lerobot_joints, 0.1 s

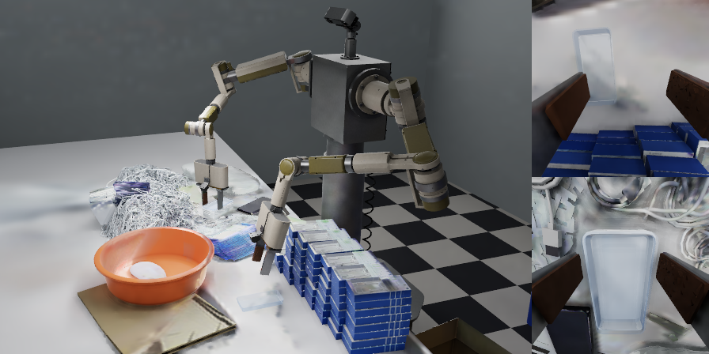R joints -19 65 -80 75 79 22, 463 -194 48, -1 1 -100, 55 -83 -1, 70. L joints 21 27 -114 -61 68 -54, 476 408 100, 27 -1 -96, -5 -100 0, 74. Camera 948 1738 883, -32 -88 -34, -94 34 0
{"right_j1.pos": -19.0, "right_j2.pos": 64.7, "right_j3.pos": -79.8, "right_j4.pos": 74.9, "right_j5.pos": 79.0, "right_j6.pos": 22.0, "right_grip.pos": 83, "left_j1.pos": 20.6, "left_j2.pos": 27.1, "left_j3.pos": -113.9, "left_j4.pos": -61.2, "left_j5.pos": 67.7, "left_j6.pos": -53.8, "left_grip.pos": 88}

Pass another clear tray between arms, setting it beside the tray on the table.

{"right_j1.pos": -19.0, "right_j2.pos": 64.7, "right_j3.pos": -79.8, "right_j4.pos": 74.9, "right_j5.pos": 79.0, "right_j6.pos": 22.0, "right_grip.pos": 77, "left_j1.pos": 18.7, "left_j2.pos": 30.8, "left_j3.pos": -115.0, "left_j4.pos": -63.3, "left_j5.pos": 68.7, "left_j6.pos": -45.9, "left_grip.pos": 88}
